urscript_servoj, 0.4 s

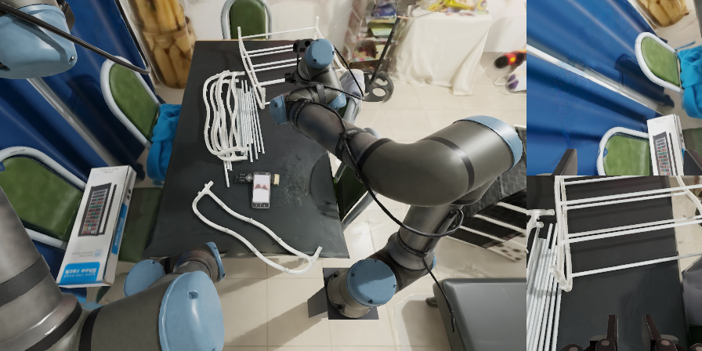R joints -63 -104 -96 -34 77 18, 715 -157 291, 62 4 -78, 7 -100 1, 24. L joints -69 -66 -68 -89 109 39, 349 386 742, 54 53 -65, 1 -78 -62, 88. Camera -117 -17 972, 52 0 -86, 0 -100 0
servoj([-1.0934, -1.8204, -1.6822, -0.5992, 1.3412, 0.3173]) # right
rq_move(185) # right
servoj([-1.2072, -1.1532, -1.1948, -1.5555, 1.9076, 0.6849]) # left
rq_move(0) # left

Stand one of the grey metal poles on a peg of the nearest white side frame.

servoj([-1.0062, -2.2379, -1.5553, -0.2456, 1.2911, 0.3381]) # right
